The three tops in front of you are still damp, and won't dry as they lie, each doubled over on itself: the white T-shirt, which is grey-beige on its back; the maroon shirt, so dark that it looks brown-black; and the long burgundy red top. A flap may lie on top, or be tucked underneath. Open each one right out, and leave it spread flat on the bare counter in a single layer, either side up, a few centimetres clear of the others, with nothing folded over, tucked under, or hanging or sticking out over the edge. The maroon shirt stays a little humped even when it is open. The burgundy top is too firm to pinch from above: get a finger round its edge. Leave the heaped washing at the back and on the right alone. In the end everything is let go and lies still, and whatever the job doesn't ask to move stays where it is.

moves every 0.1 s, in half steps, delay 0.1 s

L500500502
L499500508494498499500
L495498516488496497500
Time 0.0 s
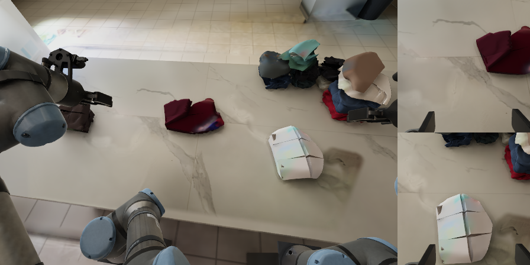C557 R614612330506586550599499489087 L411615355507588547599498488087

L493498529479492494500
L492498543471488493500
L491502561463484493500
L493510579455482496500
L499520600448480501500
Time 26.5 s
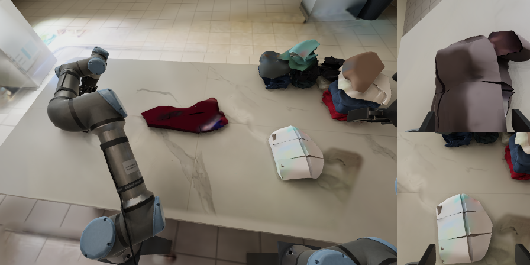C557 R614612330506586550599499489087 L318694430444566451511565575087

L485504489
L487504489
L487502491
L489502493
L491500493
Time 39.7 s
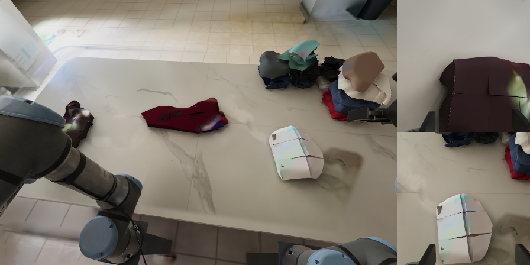C557 R614612330506586550599499489087 L301685346472583549512452587087

L500492502
L502496502
hold
hold
hold
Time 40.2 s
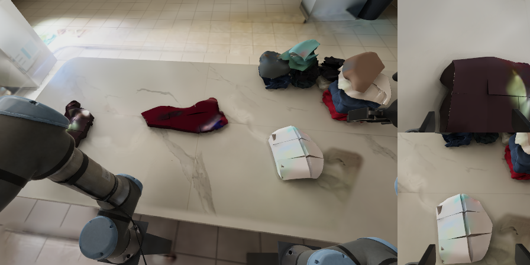C557 R614612330506586550599499489087 L301684346472583548512453588087

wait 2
L505496506500504500500
L518480518498512502500
L542456540495526507500
L572426564491542513500
L608396585488558517500
L648366599486574523500
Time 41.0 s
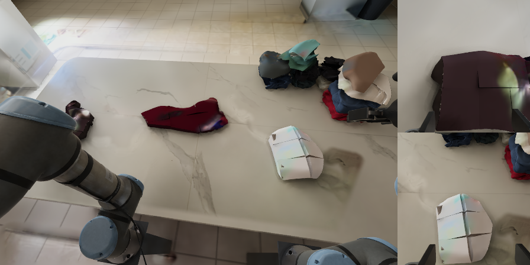C557 R614612330506586550599499489087 L309676353476584549527457586087

L686342606484586528500
L656372582488570521500
L686360576488578523500
L715348563486586527500
L677378544490568521500
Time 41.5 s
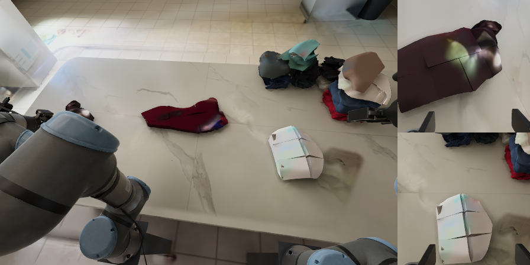C557 R614612330506586550599499489087 L332657366485585551561467572087

L712364533490578525500
L738356513490586527500
L695384504492570523500
L722376486492578525500
L734376465494580527500
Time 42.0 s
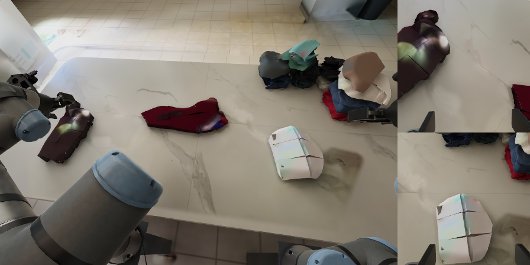C557 R614612330506586550599499489087 L364637370495586551588480542087

L688404465496564520500
L698404448496568522500
L693410432496566522500
L690416423498566520500
L668426423498560518500
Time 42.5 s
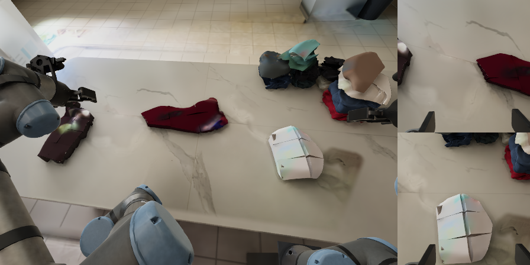C557 R614612330506586550599499489087 L395621363503587549599492508087

L629446434499546514500
L584464454499530510500
L550480471501518506500
L525490486500510504500
L511496493
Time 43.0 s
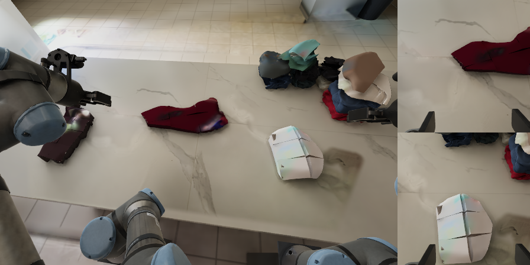C557 R614612330506586550599499489087 L411615355507588548599498489087

L504498498
hold
hold
hold
hold
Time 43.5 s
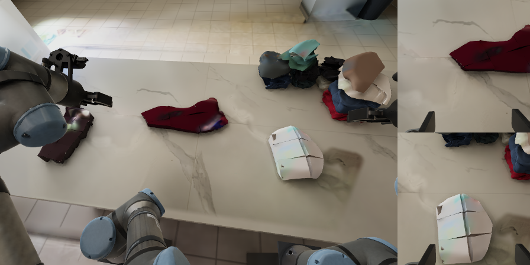C557 R614612330506586550599499489087 L411615355507588548599499487087

R500504502498498500500
R501516508490496499500
R501534516480492500500
R505558528468486501500
R511584537456480506500
R518608545445474511500
R527630550438470520500
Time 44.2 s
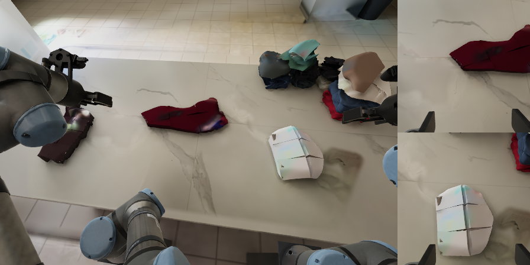C557 R614619334503593537600499496087 L411615355507588547599499488087

R539650553433470532500
R551666554432470544500
R565678554435472558500
R579688551442476572500
R591692548451482583500
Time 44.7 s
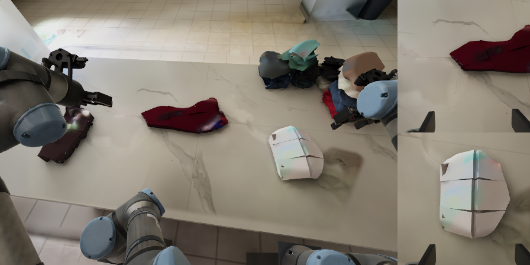C557 R621643342480598501598520509087 L411615355507588547599499488087

R604696545462492590500
R614694538474500595500
R623692533487510596500
R627684525496518591500
R628676517504526584500
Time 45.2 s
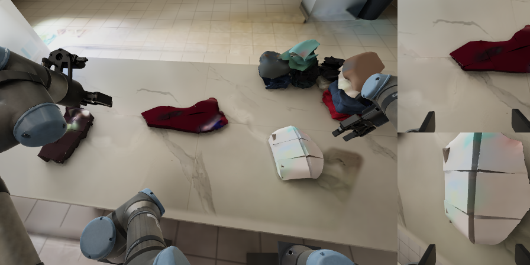C557 R637672348438577485577563505087 L411615355507588548599499488087

R621662509509530574500
R609642504512530563500
R592618500512528549500
R568588498509522535500
R544558498506514522500
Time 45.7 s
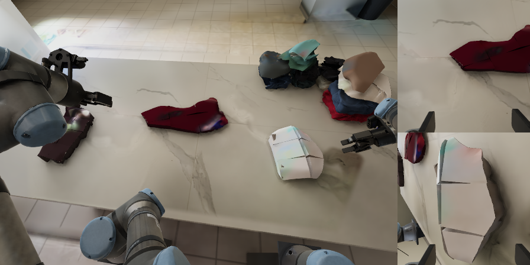C557 R653694349414551498551586499087 L411615355507588548599499488087

R526534498503508512500
R514518499503504506500
R506508499
R504504500
hold
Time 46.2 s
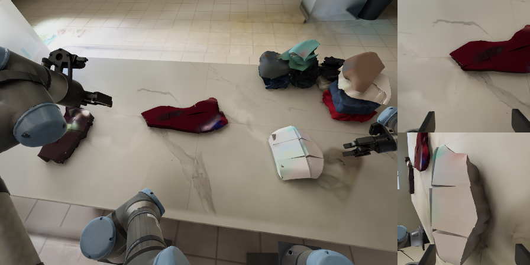C557 R656698349412547502547588499087 L411615355507588548599499488087

hold
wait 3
R489500493500504500500
R481502486500508500500
R470504481500512500500
R466504477500514500500
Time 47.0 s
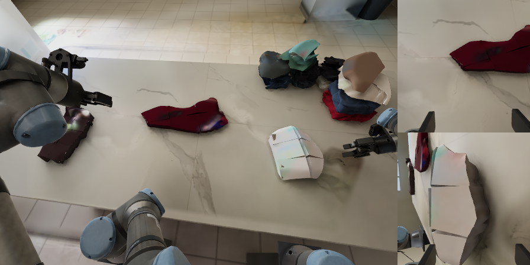C557 R655699348412547505547588497087 L411615355507588548599499488087

R463504473500516502500
R463504471500516502500
R463504471500516502500
R463504471500516500500
R463506471500516500500
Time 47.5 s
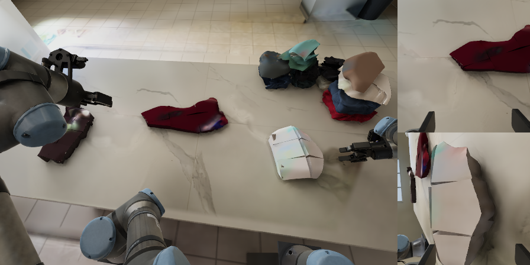C557 R650700344412546511546589494087 L411615355507588548599499488087

R463506471502518500500
R463506471502518500500
R461506471502518502500
R461506471500518502500
R463504471500516502500
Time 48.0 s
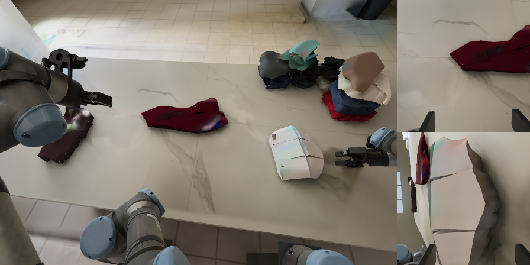C557 R644701340413546519545589490087 L411615355507588548599499488087

R463504471500516502500
R463504471500516500500
R463506471500516500500
R461506471502516500500
R461506471502516500500
